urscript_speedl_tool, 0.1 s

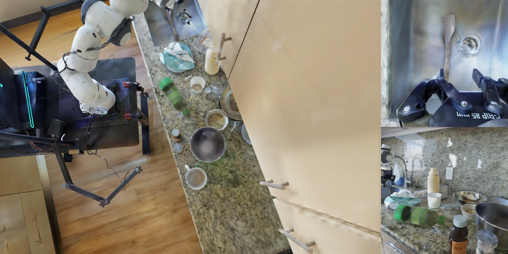R -124 1294 1007, -9 97 22, 92 0 38, 60. Camera 1372, -1 98 18, 100 1 0

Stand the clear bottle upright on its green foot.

speedl(in_tool([-0.093, -0.046, -0.209, 0.05, 0.05, -0.03]), a=5)
rq_move(86)
